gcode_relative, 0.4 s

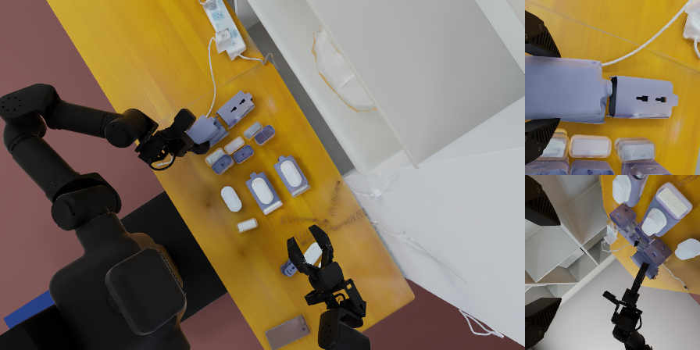R 418 -118 258, 6 99 -14, -75 14 64, 92. L 303 312 69, 36 9 -93, 23 -97 0, 76. Camera 382 42 1287, 3 3 -100, 85 -53 1

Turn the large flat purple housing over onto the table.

T1 G91 G1 X0.0 Y0.0 Z0.0 A0.0 B0.0 C0.0 S92.4
T2 G91 G1 X11.3 Y-44.6 Z51.1 A-1.9 B-5.5 C-16.6 S34.6
